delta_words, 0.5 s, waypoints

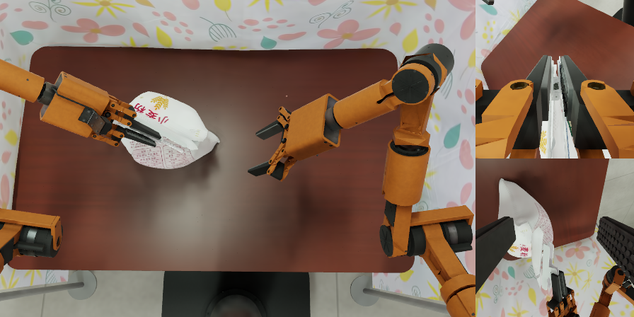R 36 759 196, -58 81 -7, -20 -23 -95, 71. L -167 763 231, 73 66 -17, -56 44 -70, 9. Camera 1048, 0 97 24, 100 0 0

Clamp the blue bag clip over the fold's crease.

R right 0 open 1 L left 2 down 4 away 4 tipaway 0 close 9
